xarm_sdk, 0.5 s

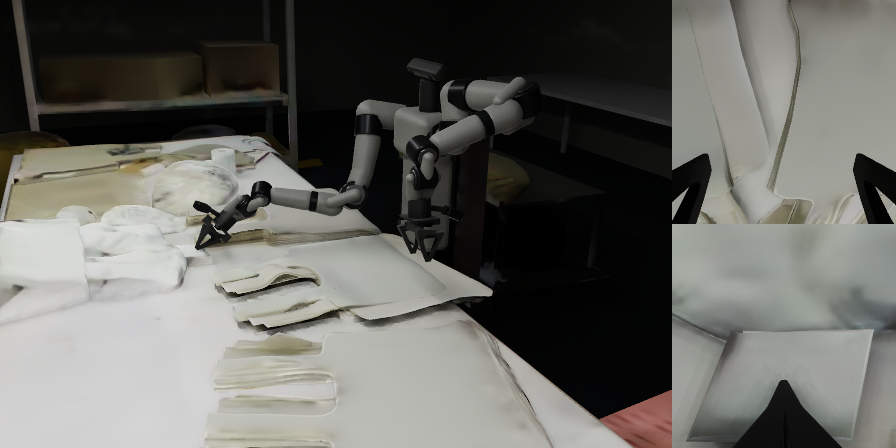R 647 -200 43, 79 12 -61, 16 -99 1, 0. L 203 392 186, 2 17 -99, 7 98 17, 89. Camera 937 1751 820, -33 -88 -34, -94 35 0
right.set_servo_cartesian([647.1, -200.5, 43.1, 179.0, -52.6, 10.0])
right.set_gripper_position(0)
left.set_servo_cartesian([203.4, 392.4, 185.9, 170.3, 0.3, 175.9])
left.set_gripper_position(841)

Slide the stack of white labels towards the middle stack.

right.set_servo_cartesian([635.6, -199.5, 36.3, 179.8, -51.7, 9.4])
left.set_servo_cartesian([203.5, 392.2, 185.9, 170.3, 0.3, 175.9])
left.set_gripper_position(850)
